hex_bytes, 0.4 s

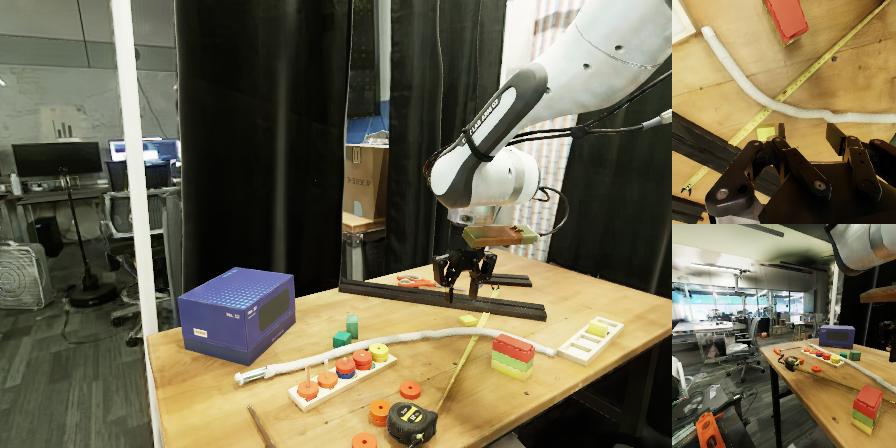R 258 351 756, -3 100 2, -97 -3 -26, 51. Camera 448, -1 24 97, 100 3 0

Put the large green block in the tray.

75EA388087F48008CB636
